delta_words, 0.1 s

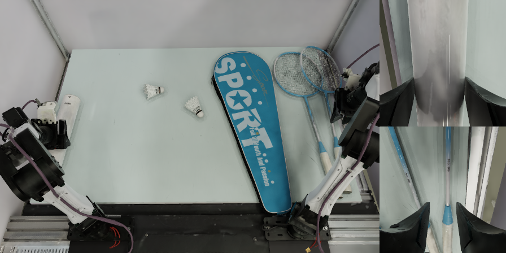R 507 881 543, -8 96 27, 99 10 -8, 37. L -494 913 482, 3 82 57, 100 0 -4, 63. Camera 947, -2 86 51, 100 2 0

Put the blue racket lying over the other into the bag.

R away 1 tipaway 0 close 1 L right 2 down 6 near 3 tipnear 1 close 16
